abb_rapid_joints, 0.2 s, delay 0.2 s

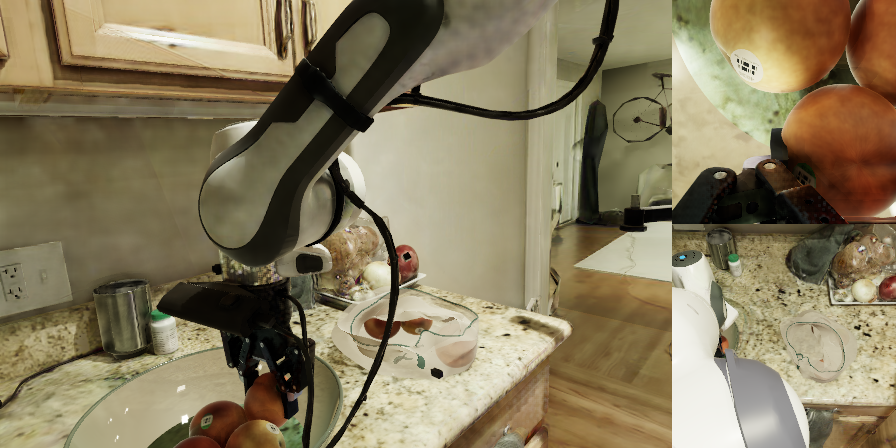R joints 14 30 -11 -104 6 135 93, 653 47 60, 0 0 -100, 100 -4 0, 61. Camera 319 390 366, 53 -83 -17, -85 -53 -6
MoveAbsJ [13.8,30.1,-10.7,-103.6,6.3,134.5,92.6], vmax, fine, tool0;
g_MoveTo 61.4;

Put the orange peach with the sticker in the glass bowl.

MoveAbsJ [13.7,30.0,-10.6,-103.7,6.3,134.7,92.4], vmax, fine, tool0;
g_MoveTo 73.9;
